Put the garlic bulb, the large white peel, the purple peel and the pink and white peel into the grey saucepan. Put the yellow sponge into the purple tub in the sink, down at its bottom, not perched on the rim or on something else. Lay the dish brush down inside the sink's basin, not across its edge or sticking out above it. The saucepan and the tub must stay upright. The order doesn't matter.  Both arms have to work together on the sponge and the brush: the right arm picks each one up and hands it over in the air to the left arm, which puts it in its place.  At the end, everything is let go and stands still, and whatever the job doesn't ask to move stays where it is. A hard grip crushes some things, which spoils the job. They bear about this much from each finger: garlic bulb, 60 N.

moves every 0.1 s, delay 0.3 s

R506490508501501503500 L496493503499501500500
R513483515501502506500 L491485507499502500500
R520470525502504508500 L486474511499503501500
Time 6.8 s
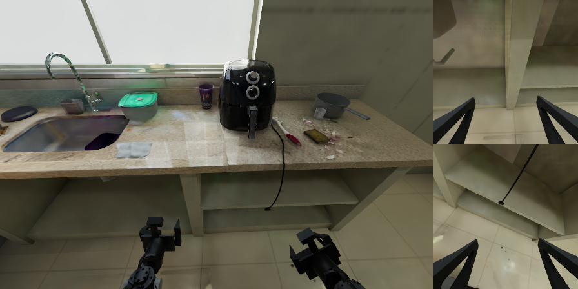C541 R573657303498560580587462531089e606636157 L451660321500537593600499501089e459647162 E500540

R521465529502504510500 L482466515499503501500
R521463531503504511500 L482463516499504501500
R522463531503504510500 L482463517500504501500
R522465531502504511500 L482464516499504501500
R523465531502504511500 L482464516499504501500
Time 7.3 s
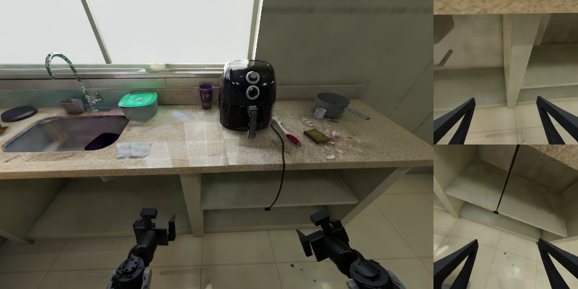C541 R581645313493558581593473527089e606640166 L447651323504541591600500495089e452649167 E500540

R528466531502504509500 L483463516499504501500
R533464532501504510500e564478540 L482463515499504501500
R537461536501506510500e559478545 L482462514499504500500e459498532
R539459537501509508500e551478546 L481462514499504501500e454494532
R540463535499512503500e551473548 L480463512498505502500
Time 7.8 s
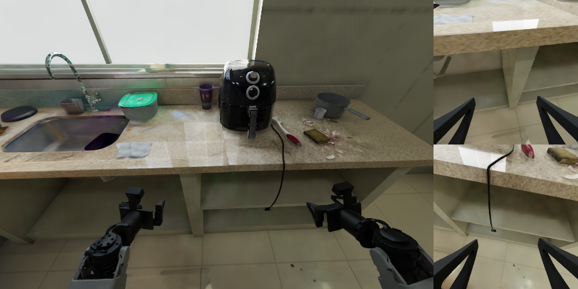C541 R590627327487552585598494519089e619641185 L439634330512544589599500487089e437651181 E500540

R539465533497515500500 L478462512498505502500
R541467531496516499500e538473550 L478461509496503502500e396448520
R541468531496517499500e530475551 L473456509494499502500e390435524
R539472528496515499500 L471453508493497503500e387423525
R535475524497513499500 L469451507492496503500e391418527
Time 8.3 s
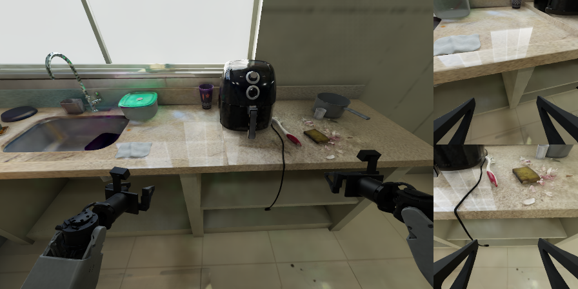C541 R607610342501553585600503498089e638632206 L433621334518546587598499481089e415645191 E500540

R529480520498511500500e544448522 L471451505492495503500e401417527
R529481520497513500500e611308513 L468447502490494503500e403409527
R538479522494517499500e615265515 L465442500489492503500e407402527
R554470527491519501500e601265522 L462440494487491504500e418397519
R557473523490521500500e587274522 L469452494489493504500e431399510
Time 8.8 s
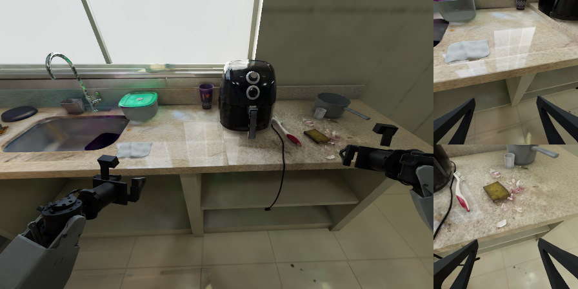C541 R618600352515556581598503480089e646623222 L427612335516550585599499483089e394632194 E500540

R567478517491523499500e575294516 L477466495491495504500e443413507
R575485511492524498500e565317508 L486481497493497503500e454430505
R580495504493525498500e554342500 L491492498496498502500e464448504
R583498499493525497500e545363493 L495498499497499501500e473461502
R583497495495524497500e537381489 L497501499e481472502
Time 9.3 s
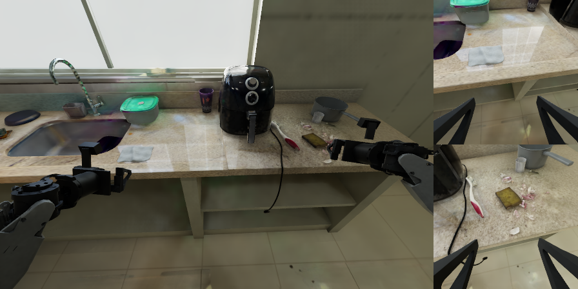C541 R610598360511559580598504483089e659601229 L418602337509557582599499489089e373611199 E500540

R579495493496522498500e530398486 L498499500e486480502
R576494491497521498500e525412483 L497499500e487481501
R583484499493522499500e519417488 L489487496497497501500e489474499
R575483500494520499500e514422491 L489487496498497501500
R576474507489517502500e510425499 L486478492497497501500
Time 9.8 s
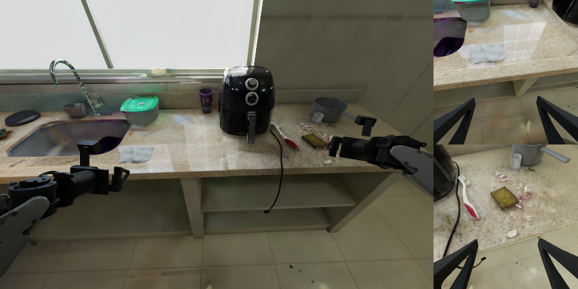C541 R615600362517563576597503476089e667579234 L417602336509560580599499490089e364594198 E500540

R571479506489516503500e508435499 L491487493497498500500e492464493
R578475512483515505500e506440505 L486480490497496499500e491466491
R575479511484514505500e506447504 L491489493497497500500e491471495
R570483509486513505500e506452503 L497494495e493481499
R574478509481513507500e505453505 L494492494496496500500
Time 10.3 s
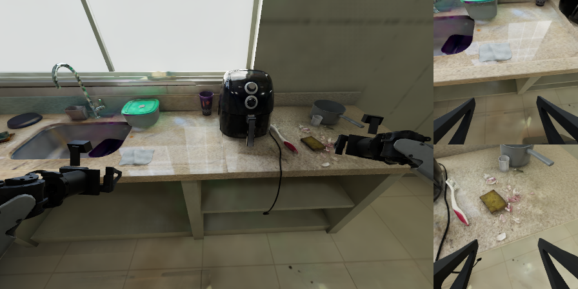C540 R622601364522566572596501470089e671570235 L412601333504563578600500495089e363591197 E500540

R568482507482511507500e504454505 L494492495497496500500
R572473508477511509500e503439510 L491484493496494499500e493483502
R568475507480510508500e503445509 L494487495498496499500e493487502
R574472499478508509500e504444503 L492486492497494499500e493481500
R560486504483509507500e502454507 L499496500500499500500e493487501
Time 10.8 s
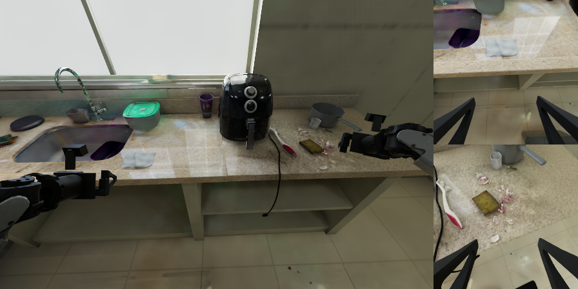C539 R630598368523571567594500467089e672562239 L411599333500567574600501500089e363583198 E500540

R566481496479509509500e503450502 L499497497498499499500
R573472489478506509500e504449494 L494492492495495499500
R560479496482508508500e503451501 L496491500500498500500e497479498
R567471489481506509500e504450494 L497490499500498499500e498473496
R563476489481508509500e503453495 L496496496498497500500
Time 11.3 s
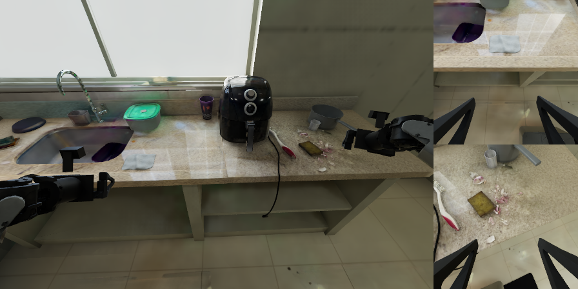C541 R633603366522577560594499467089e673561238 L408604325495572569600500508089e363585192 E500540

R562478486480507510500e503454493 L496492495497496499500
R565478477481504509500e504458484 L492486493497495499500
R556482480483505508500e503464486 L493487494497496499500
R547478480492504504500 L491485493497495499500
R518490486493503503500 L493489495498496499500e504475494
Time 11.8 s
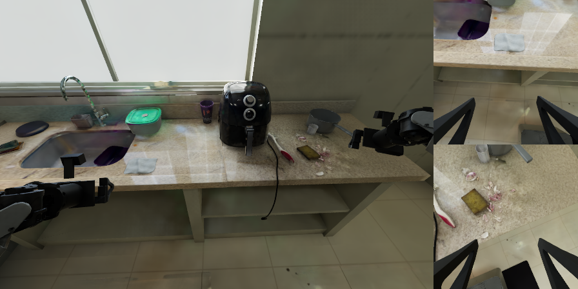C541 R645604364517587545594500466089e674558238 L408611325493573568599500511089e364584191 E500540

R511499482492499503500 L492487493498495499500e505477493
R508499487492501503500 L494489496499496499500
R514488482493501503500 L491483494498495499500
R520485475494499502500 L489483490496493499500
R517490478493501502500 L492486492497495499500
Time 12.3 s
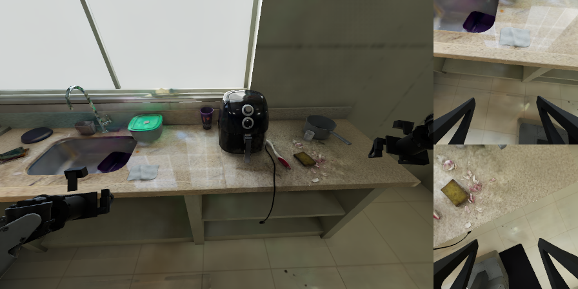C541 R658610358514592535593500464089e675556233 L405619323489576564599500517089e366585190 E500540

R521490478493503502500e502467487 L492490493498496499500e505473493
R517490478492502503500e501462490 L493491491497495499500e505469493
R515484478493501503500e501459490 L491488492497495499500
R516479483495502503500e501467489 L493488494498496499500
R517481485496503502500e501467491 L493488496498496499500
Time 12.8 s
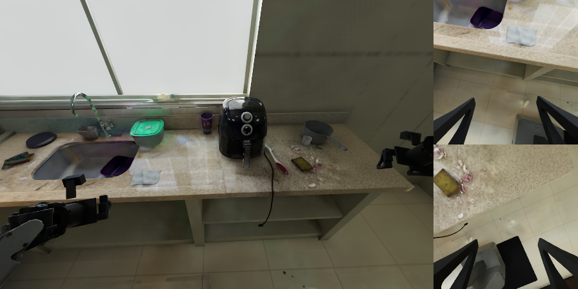C541 R667618350511596527594499466089e681555229 L405625316484579559597500526089e372586184 E500540

R513488487496502501500 L494490496498497499500e505488496
R507495490497501501500 L495490498e505498496
R507497491 L495491500
R507499491497501501500 L496494499500497500500
R508498490497501501500 L495494498
